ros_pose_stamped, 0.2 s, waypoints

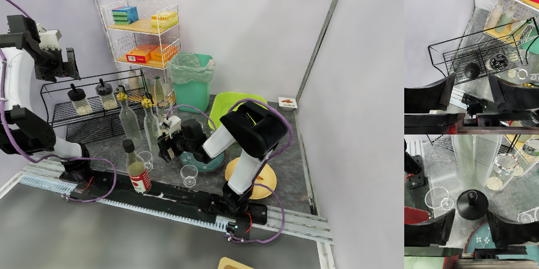R 174 17 72, 32 88 -35, 94 -35 0, 83. L 214 408 324, 75 29 -60, 35 -94 0, 83. Camera -359 -259 682, 72 17 -68, 23 -97 0
right_pose: {position: {x: 0.1743, y: 0.0165, z: 0.0722}, orientation: {x: -0.675, y: -0.469, z: -0.466, w: 0.327}}
right_gripper: {position: 0.0829}
left_pose: {position: {x: 0.2140, y: 0.4080, z: 0.3243}, orientation: {x: -0.879, y: -0.159, z: -0.442, w: 0.082}}
left_gripper: {position: 0.0830}

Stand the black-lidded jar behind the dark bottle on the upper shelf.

right_pose: {position: {x: 0.1835, y: 0.0269, z: 0.0932}, orientation: {x: -0.666, y: -0.450, z: -0.492, w: 0.335}}
right_gripper: {position: 0.0834}
left_pose: {position: {x: 0.2140, y: 0.4080, z: 0.3242}, orientation: {x: -0.879, y: -0.160, z: -0.442, w: 0.082}}
left_gripper: {position: 0.0831}
